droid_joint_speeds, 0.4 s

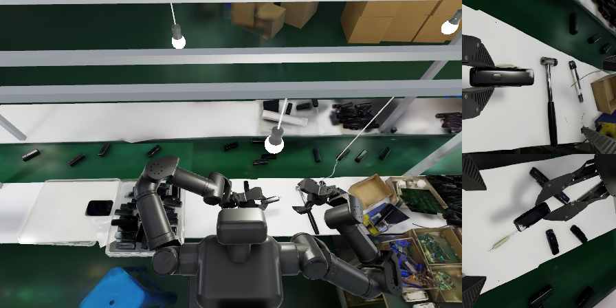R joints 38 -55 -50 -155 -14 58 77, 308 -286 214, 28 43 -86, 93 -34 13, 108. L joints 71 156 58 -128 97 18 27, 309 -146 150, 27 -64 -72, -96 -21 -17, 27. Camera -140 30 1341, 52 -1 -85, -2 -100 0

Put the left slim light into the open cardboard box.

[-0.08, -0.93, 0.53, 0.20, -0.35, -0.49, -0.61, 0.00, 0.00, 0.00, 0.00, 0.00, 0.00, 0.00, 0.00, 0.86]
